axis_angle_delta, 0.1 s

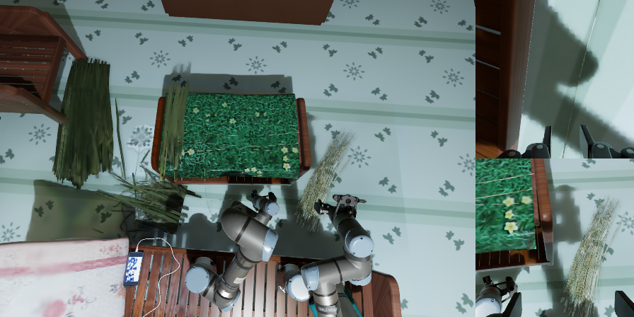R 373 -310 439, 50 -2 -86, -3 -100 0, 88. L 437 -9 -143, 26 34 -91, -90 -27 -35, 31. Camera 232 66 1497, 27 2 -96, 8 -100 0

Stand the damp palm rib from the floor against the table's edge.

left position: 1.4 -7.8 -7.4; rotation: 0.16 0.77 -0.61 16.0
